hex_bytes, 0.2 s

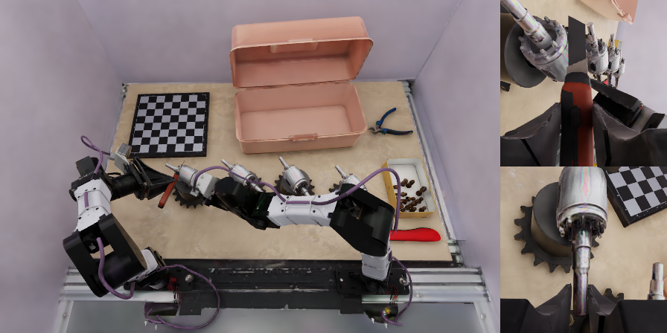R -130 881 391, -66 49 57, 45 -35 82, 16. L -258 823 393, 73 41 55, 39 -91 16, 31. Camera 977, -2 88 47, 100 3 0

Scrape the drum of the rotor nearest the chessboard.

800800800800800800FFF7B081A8557F4777806FFF
